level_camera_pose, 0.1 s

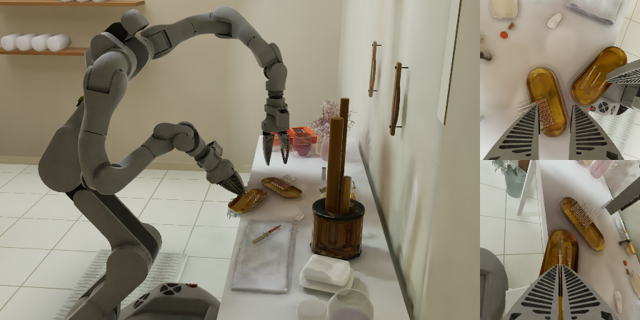R 7 794 1837, 57 75 34, 82 -52 -24, 2. L 137 710 1937, 3 100 -9, -96 0 -27, 59. Camera 836, 0 34 94, 100 0 0
R502699709557575534582448476002 L534677734503600491404500473059

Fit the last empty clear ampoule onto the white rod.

R502699709558575533582448475000 L534677734503600491404500473060
